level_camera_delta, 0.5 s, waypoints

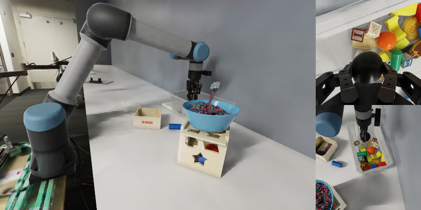R 214 233 882, 0 100 -1, 28 -1 -96, 52. Camera 355, 1 32 95, 100 -5 0

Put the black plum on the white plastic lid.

R492431542503484496460
